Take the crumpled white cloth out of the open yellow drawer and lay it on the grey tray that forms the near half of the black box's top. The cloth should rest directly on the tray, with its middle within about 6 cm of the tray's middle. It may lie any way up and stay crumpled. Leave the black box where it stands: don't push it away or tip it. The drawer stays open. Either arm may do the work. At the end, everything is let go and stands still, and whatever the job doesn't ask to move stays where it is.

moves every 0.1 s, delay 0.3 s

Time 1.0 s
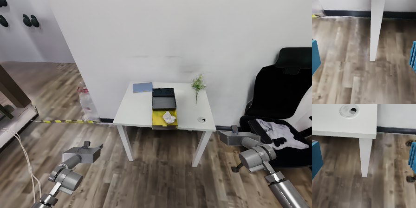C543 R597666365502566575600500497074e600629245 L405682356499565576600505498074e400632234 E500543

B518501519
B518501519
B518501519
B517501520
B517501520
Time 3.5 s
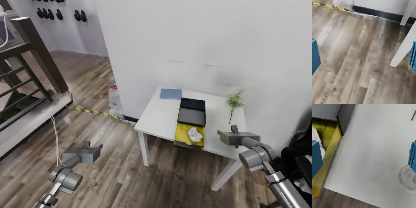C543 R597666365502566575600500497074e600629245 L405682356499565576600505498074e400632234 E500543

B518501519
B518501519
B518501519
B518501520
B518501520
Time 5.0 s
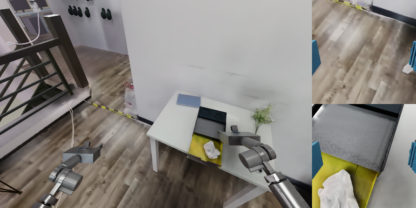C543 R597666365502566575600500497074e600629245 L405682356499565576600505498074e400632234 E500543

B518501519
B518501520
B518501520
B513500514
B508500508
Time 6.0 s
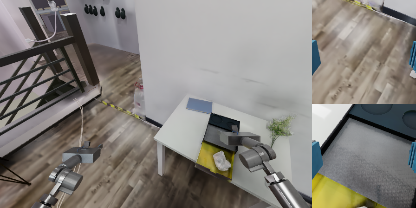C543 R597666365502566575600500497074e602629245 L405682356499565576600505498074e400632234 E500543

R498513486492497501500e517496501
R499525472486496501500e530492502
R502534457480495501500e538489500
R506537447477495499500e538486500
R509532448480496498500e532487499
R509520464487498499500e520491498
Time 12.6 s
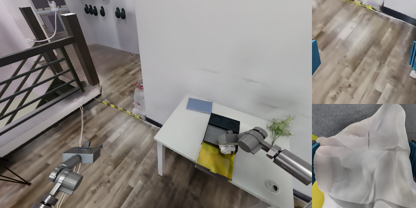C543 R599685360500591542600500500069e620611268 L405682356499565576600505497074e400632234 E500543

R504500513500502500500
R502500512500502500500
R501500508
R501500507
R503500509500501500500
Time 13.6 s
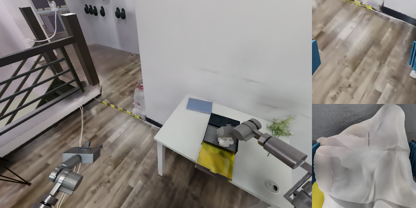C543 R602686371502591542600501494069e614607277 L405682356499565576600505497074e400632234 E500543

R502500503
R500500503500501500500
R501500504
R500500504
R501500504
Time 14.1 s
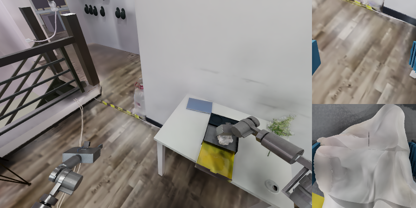C543 R602686374503591542600500493069e612604280 L405682356499565576600505497074e400632234 E500543

R501500504500501500500
R500500504
R500500504
R501500504e500495504
R501500503500501501500e500495504
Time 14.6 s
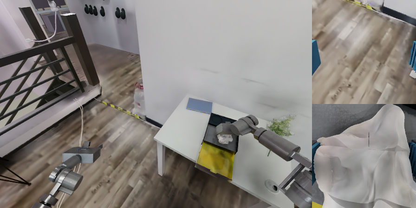C543 R603686376503591542600500491069e610603282 L405682356499565576600505497074e400632234 E500543

R501499503
R501500504
R501500504
R500500503
R499500502
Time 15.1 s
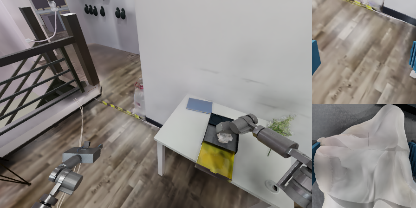C543 R604686378503591542600501491069e608601284 L405682356499565576600505497074e400632234 E500543

hold
hold
hold
R501504500501501500500
R501509500
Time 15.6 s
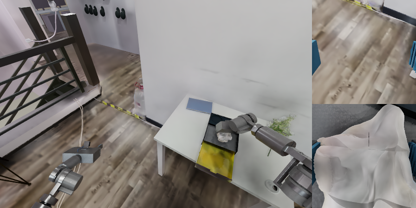C543 R603686379503591542600501491069e606601285 L405682356499565576600505497074e400632234 E500543

R500510500
R500508500
R499507500
R499507500
R499503500500500499514
R499500500500500500505
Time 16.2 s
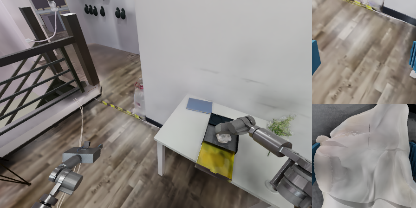C543 R604691379503591542599501490069e603601286 L405682356499565576600505497074e400632234 E500543

hold
hold
hold
hold
R500490500
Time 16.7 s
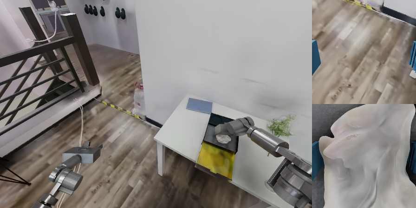C543 R604692379504591542599501490073e602601286 L405682356499565576600505497074e400632234 E500543

R500480499
R500471497
R500465495
R500463493
R500463491
R500470492
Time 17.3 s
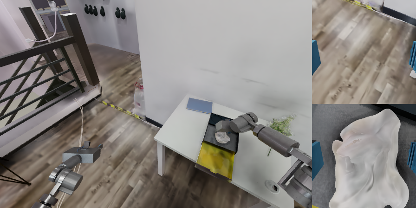C543 R602680378503591542600501490073e611600284 L405682356499565576600505497074e400632234 E500543

R500477494
R501488497
R501497500
hold
hold
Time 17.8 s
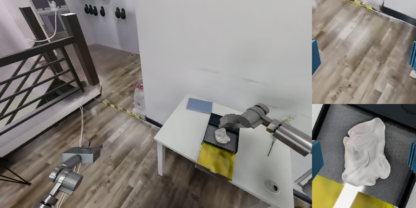C543 R602666374503590543600501491073e620598281 L405682356499565576600505497074e400632234 E500543

hold
hold
hold
hold
hold
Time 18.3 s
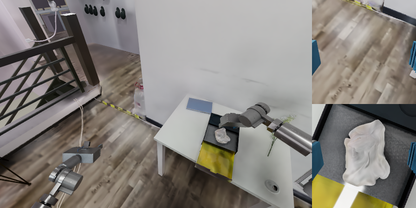C543 R602666374503590543600501491073e620598281 L405682356499565576600505497074e400632234 E500543

hold
hold
hold
hold
hold
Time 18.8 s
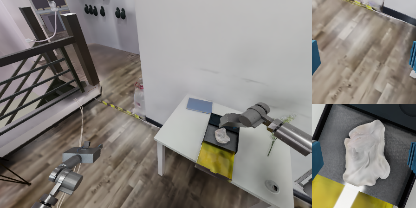C543 R602666374503590543600502491073e620598281 L405682356499565576600505497074e400632234 E500543

hold
hold
hold
hold
hold
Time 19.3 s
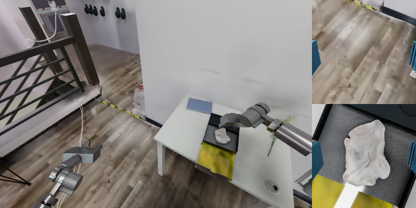C543 R602666374503590543600502491073e620598281 L405682356499565576600505497074e400632234 E500543

done
